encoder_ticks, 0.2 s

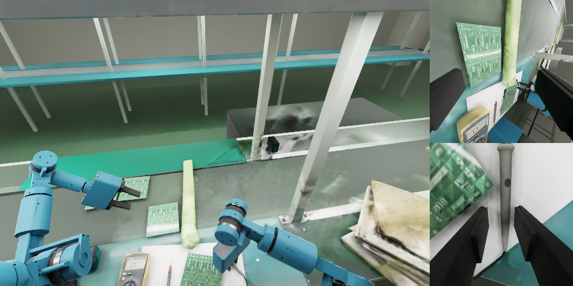R joints 135 -107 26 70 35 -103 -156, 390 -51 23, -1 1 -100, 71 -70 -2, 27. L joints -125 -91 73 -79 -45 109 -13, 566 324 139, 14 -77 -62, 11 -61 79, 72. Torso joints 255. Base. Camera 56 -1 773, 81 1 -58, 0 -100 -1
3584,835,2342,2840,2449,880,270,27,630,1016,2878,1152,1541,3286,1896,72,255,0,0,2048

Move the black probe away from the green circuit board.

3594,850,2312,2840,2472,902,284,26,630,1016,2878,1152,1541,3286,1896,72,255,0,0,2048
